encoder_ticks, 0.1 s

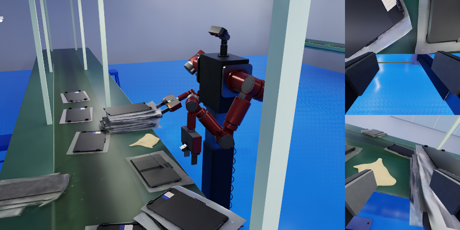R joints 50 -93 77 115 -49 -11 -152, 278 -415 182, 92 5 -38, 14 -97 21, 78. L joints -116 -92 109 -114 -10 138 -26, 388 412 202, 0 0 -100, 1 -100 0, 78. Camera 948 1675 935, -32 -88 -34, -94 34 0
2617,989,2927,3357,1488,1925,316,78,731,1003,3287,753,1938,3619,1757,78

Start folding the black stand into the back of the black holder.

2574,954,2938,3325,1502,2026,373,70,714,940,3352,823,1978,3573,1695,70
